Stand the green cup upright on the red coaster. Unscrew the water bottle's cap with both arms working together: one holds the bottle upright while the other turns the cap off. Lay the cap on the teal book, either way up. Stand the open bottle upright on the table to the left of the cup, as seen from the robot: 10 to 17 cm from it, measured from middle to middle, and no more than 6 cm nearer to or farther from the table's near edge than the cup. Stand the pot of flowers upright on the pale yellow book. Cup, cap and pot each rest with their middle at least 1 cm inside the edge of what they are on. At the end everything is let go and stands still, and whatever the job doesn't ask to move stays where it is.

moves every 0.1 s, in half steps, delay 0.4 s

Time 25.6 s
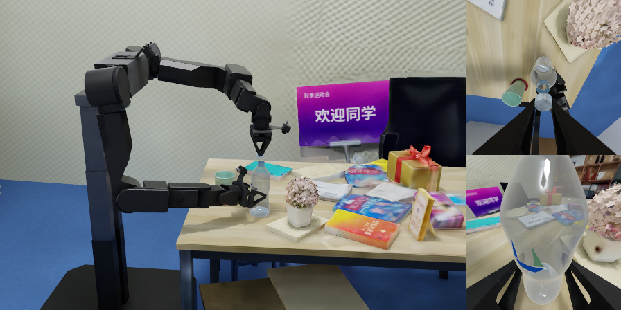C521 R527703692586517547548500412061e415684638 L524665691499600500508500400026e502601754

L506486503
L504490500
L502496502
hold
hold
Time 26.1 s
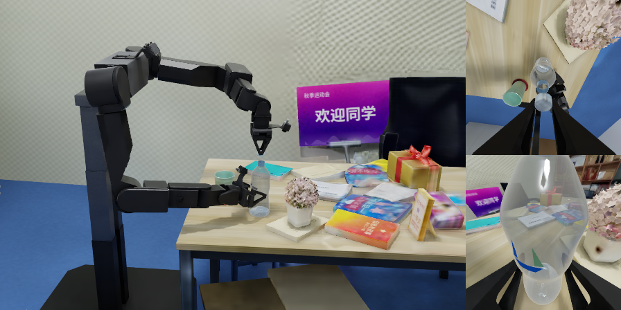C521 R527703692586517548548500413061e415684638 L525664691500600500508500400026e502601754

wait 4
L502498518
L504498534
L506510558
L505522570500498498490
L501532568502500498490
L497540567
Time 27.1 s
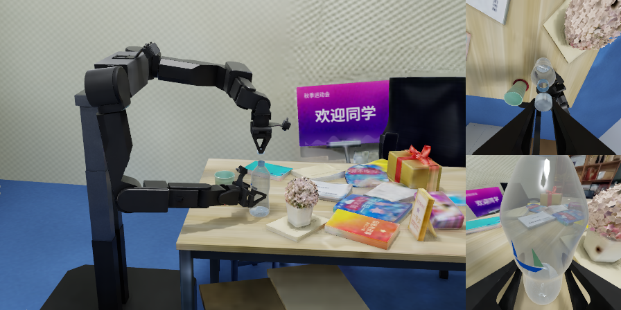C521 R527703693586517548548500413061e415684638 L525663692500600500507500400026e502599756

L493548565500500500490
L496548571
L495534549
L497530545500500498490
L499534550
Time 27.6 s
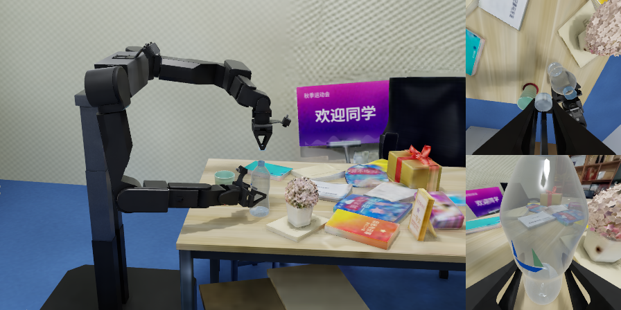C521 R527703693586517548548500413061e415684638 L527666708504600500507500400026e500601770

L494548573
L498536555
L497532549502498498490
L499534550
L494546571
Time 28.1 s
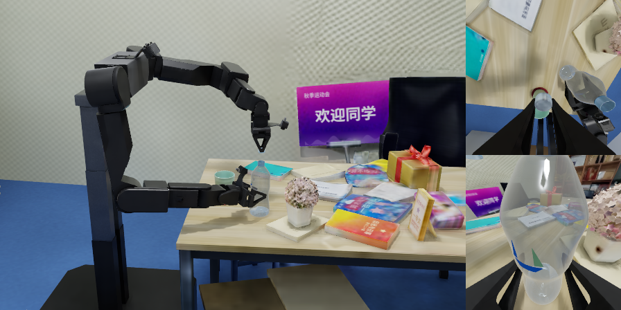C521 R527703693586517548548500413061e415684638 L528673721505600500506499400026e497605782

L496536559
L496534553502496500490
L500538554
L494548577502496500490
L496536559
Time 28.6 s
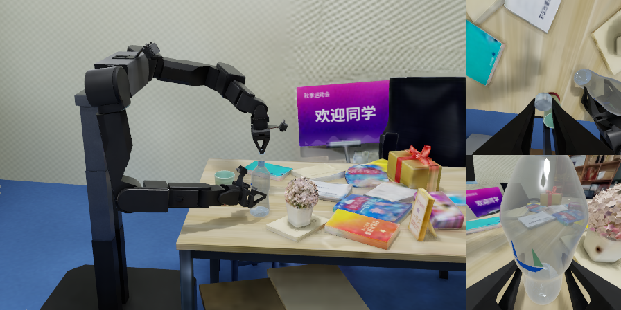C521 R527703693586517548548500413061e415684638 L528679735506600500507500400026e491608794

L498534553
L504536556500500498490
L501546582502494498490
L497538569504492500490
L500532558502494500490
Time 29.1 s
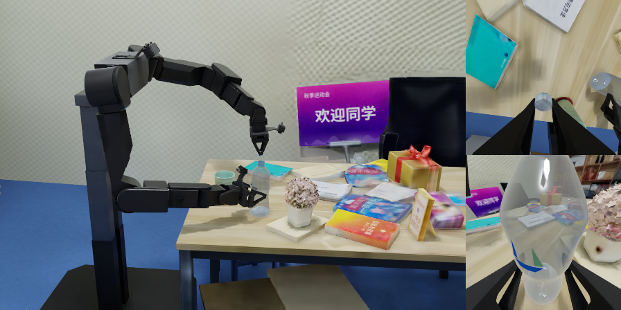C521 R527703693586517548548500413061e415684638 L528685747508600500506499400026e486610803

L506532556
L501544582502494500490e462524536
L500534572504492500490e469524529
L496534561502492502490
L504534558
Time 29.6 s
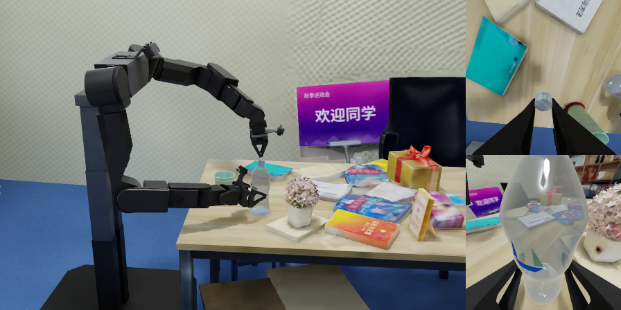C521 R527703693586517548548500413061e415684638 L529692758510599499504498400026e480612809

L504540578502496498490
L498534571504492498490
L499534566504492500490
L504538558
L502544572504494498490
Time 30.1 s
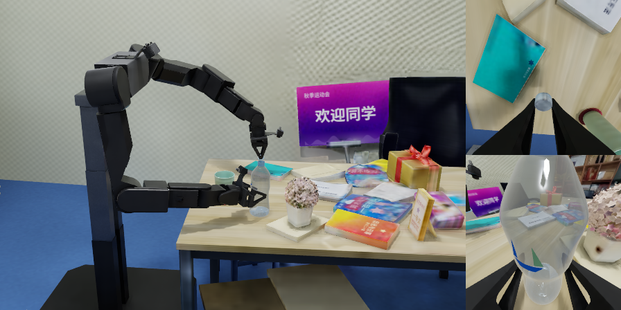C521 R527703693586517548548500413061e415684638 L530699772512599499504498400026e475615815

L495536569504492498490e475520515
L495534551502494500490
L499536532
L499536526
L496532521
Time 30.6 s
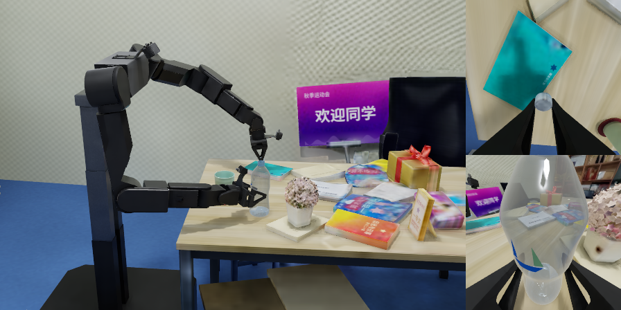C521 R527703693586517548548500413061e415684638 L531706785514599500505499400026e471616818

L497528512
L496522504
L498522498
L497526494
L497528492
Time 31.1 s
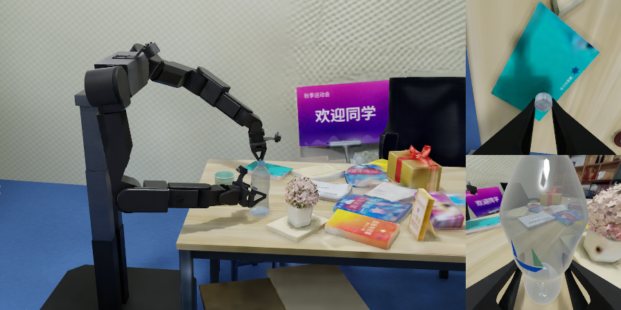C521 R527703693586517548548500413061e415684638 L531711793514599501507500400026e468619820

L497530488
L497526488
L497520488
L497516490
L497516488
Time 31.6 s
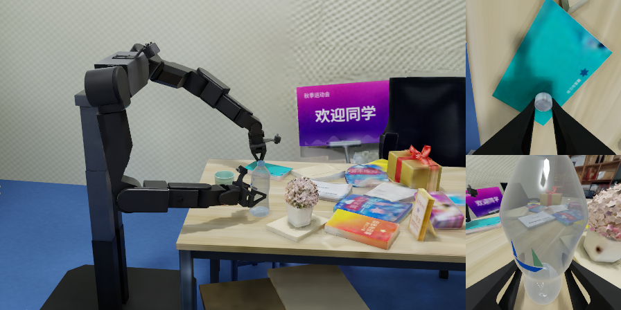C521 R527703693586517548548500413061e415684638 L531714795515599502507501400026e468620819

L497514488
L497514486
L497514486
L497512490
L500506496
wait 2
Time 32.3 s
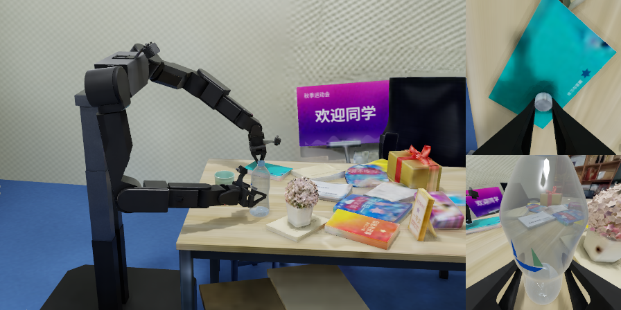C521 R527703693586517548548500413061e415684638 L531716795514599501508500400026e468621819

hold
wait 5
L500498500502500500523
L500498500502500500523
L499472494500504498516
L497444492500506496500
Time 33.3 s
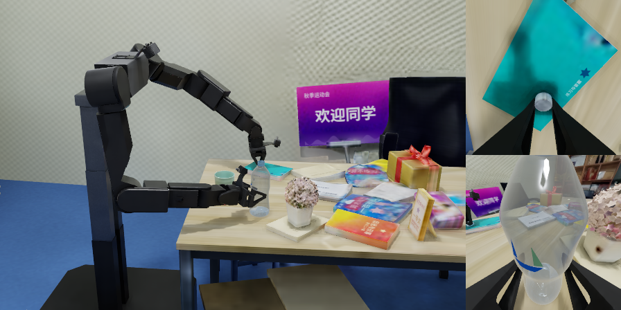C521 R527703693586517548548500413061e415684638 L531717793514599501508500400026e469622818

L498436478499514488500
L506432481502520480500
L501452468499526476500
L497466454497532474500
L489480457498532478500
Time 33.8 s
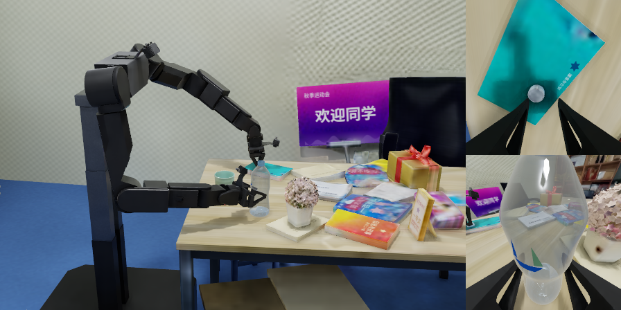C521 R527703693586517548548500413061e415684638 L529714790515599500503499400047e468621819

L486488463498528480500
L482494468498528482500
L476500466496530482500e479510512
R498500498500500500540 L478502468494528483500e477512513
R498500498500500500540 L483500470492526483500
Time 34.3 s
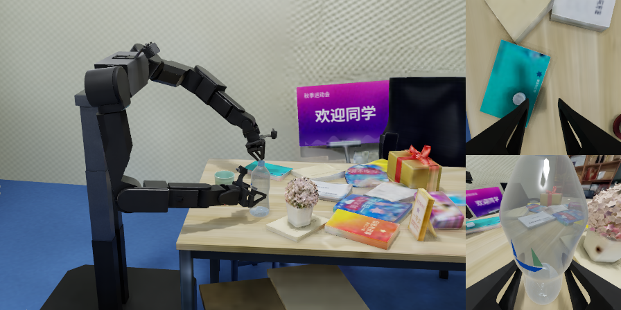C521 R527703693586517548548500413061e415684638 L532704777537592491478499403047e465618822

R491498495500500500529 L495488470492526481500
R483498492500500500509 L495490468490526481500
R476492482e477500476 L491498469490528483500
R465498478e467500473 L486504467490526485500
R457500478 L491506471490526485509
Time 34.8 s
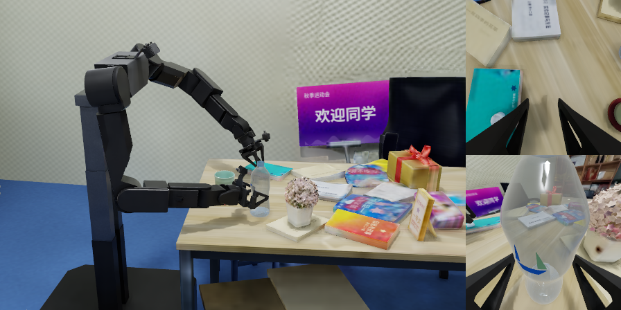C521 R527703693586518548548500413095e415684638 L530704763548583472450499413047e463621823

R458494480 L490508461489528487509
R459486476 L493510456487528487513
R461484470498502500500 L493508452485528490510
R466482467498506500500 L496508458487526489513
R472480467500506500500 L500504460487528487509e514522476
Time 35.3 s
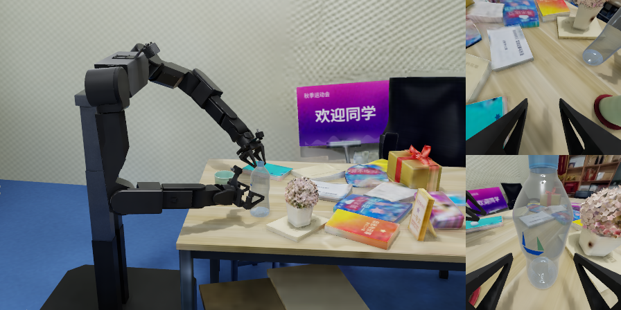C521 R521701689586517548548500413100e410684634 L529700750551568447428501431053e463622822

R480476464500508500500 L501504458485528490513e519524472
R485474457498510502500 L509498457481524490509
R487470453498512502500 L508500459481526492513
R489466451498514500500 L510498459481526492509
R488466449500514502500 L518498458483526492513
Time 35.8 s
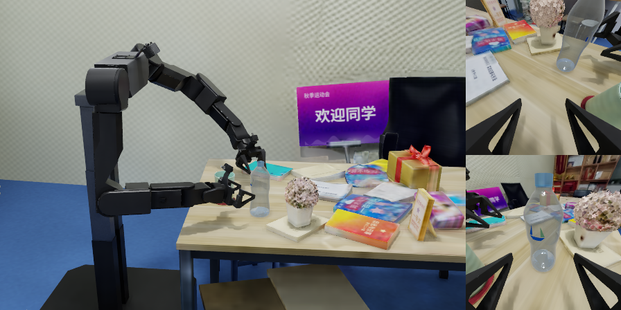C521 R514698684587519546547499412100e401684631 L526700736538552424411500455073e468626817

R487468453500512502500 L518494460485524492509
R490478467498508500500 L520498478493512495505
R491482473498506500500 L515498486494510497505
R491488475498506502500 L511496487492514497500
R491486473500508500500 L514498480496512496500
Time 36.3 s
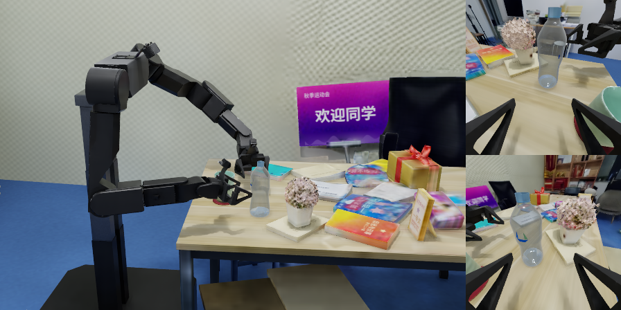C521 R512691674590522537538500407100e396683629 L523700722517531407402499481094e475632806

R491490477500506500500 L514494480495510494500
R492494485 L512494495498506496500
R492494483498504502500 L512500499500504498500
R492494479 L510496495498508496500
R492490479500504500500 L511494487498508496500
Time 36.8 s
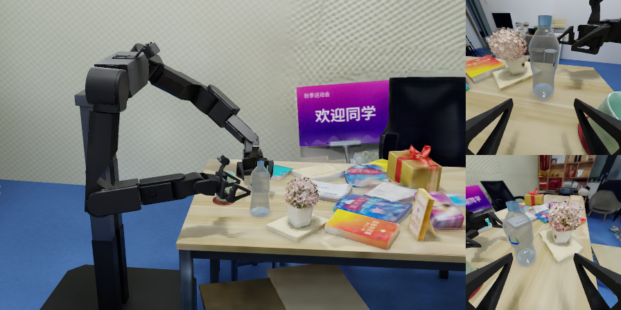C521 R511687669592523532533499405100e394683628 L523699716506522403400499494099e480634797

R492492479500506502500 L510492485498508496500
R494496485 L510494495500506496500
R493498491 L512496501
R495500492 L511496505
R495500492 L511494505e498498504
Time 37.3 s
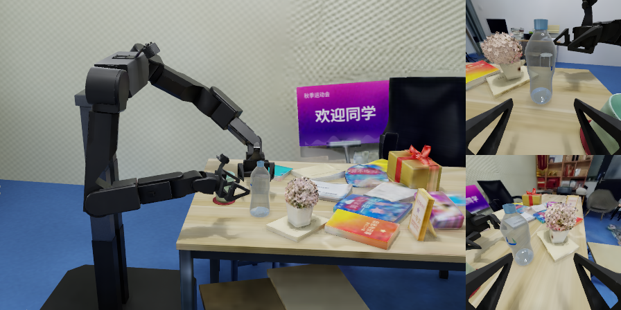C521 R510685666593524529530499405100e393683628 L523699713500517401400499500099e483635792

R495500492 L508494503
R495500494 L514488500
R496502496 L504498502
R496502496
hold
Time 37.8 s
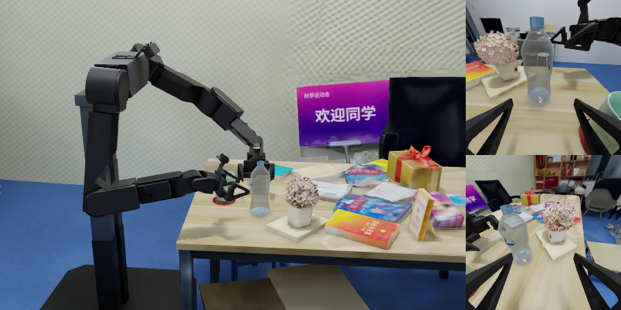C521 R510685665593524528529500404100e392683628 L523699713497517402400500503099e484635791

hold
hold
hold
hold
hold
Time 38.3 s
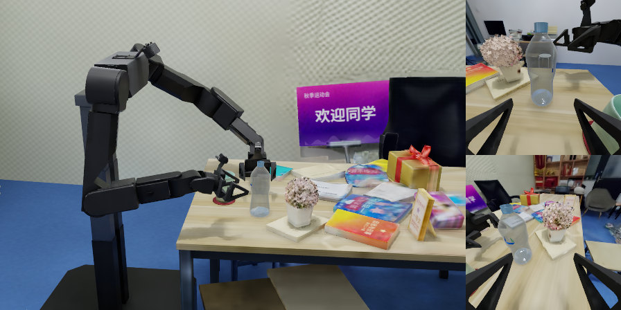C521 R510685665593524528529500404100e391683628 L524699713498516401400500502099e484635791

L514502482
L526504465500504500500
L521502453
L512500459
L490510465502496500500
L483514458
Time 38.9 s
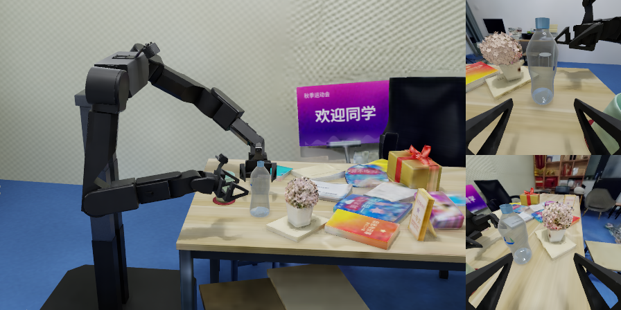C521 R510685665593524528529500404100e391683628 L525700712498517402400500502099e484635789

L473504459494502503500
L473510459494502505500
L484510460
L486508463
L486508467
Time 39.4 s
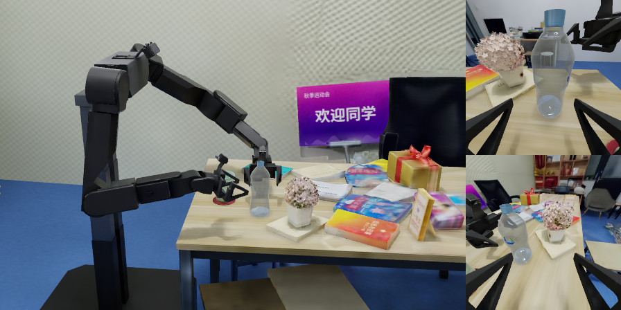C521 R510685665593525528529500404100e391683628 L529700702499519402400502501099e487637782

L490512479
L492512485
L493512487
L492510483
L490510481
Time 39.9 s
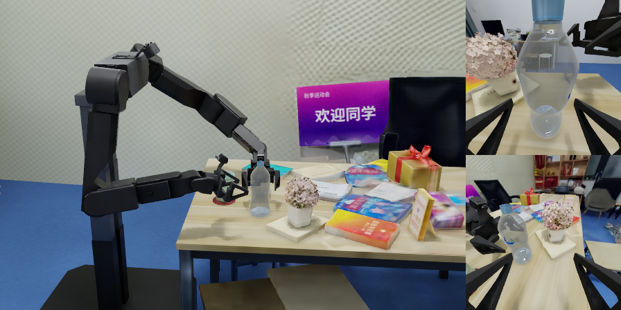C521 R510685665593525528529500404100e391683628 L526700693498517402400502502099e487639777

L490510485
L491510493
L494510499
L492510499
L492508497
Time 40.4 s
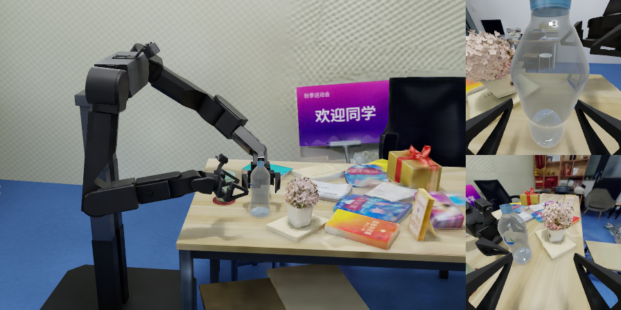C521 R510685665593525528529500404100e391683628 L526701690498517402400502502099e488640775

L490508497
L492506497
L496502498
hold
hold
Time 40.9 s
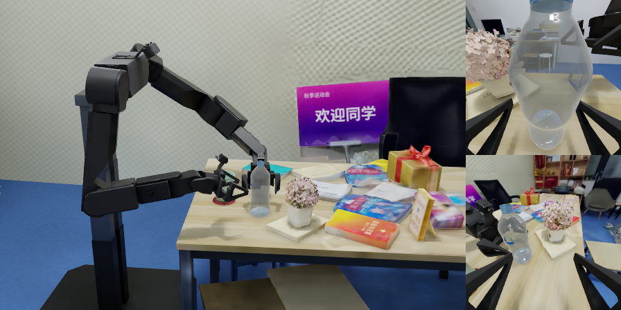C521 R510685665593525528529500404100e391683628 L526702689499518402400502502099e487640774

L500500500500500500460
L500500500500500500460
L500500500500500500465
L500500500500500500485
L500500500500500500489
